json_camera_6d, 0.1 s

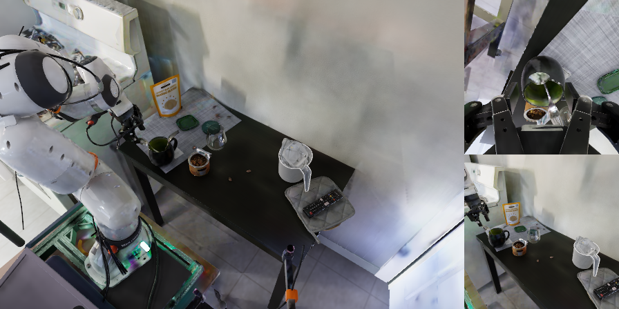R -356 -75 1239, 27 62 74, 10 -78 62, 62. Camera 1080, 0 -63 -78
{"arm": {"position": [-0.356, -0.075, 1.239], "rotation": [-0.958, 0.091, 0.271, 0.099, -0.782, 0.616], "gripper": 0.062}}

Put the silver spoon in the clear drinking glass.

{"arm": {"position": [-0.351, -0.055, 1.256], "rotation": [-0.962, 0.082, 0.262, 0.103, -0.776, 0.622], "gripper": 0.062}}
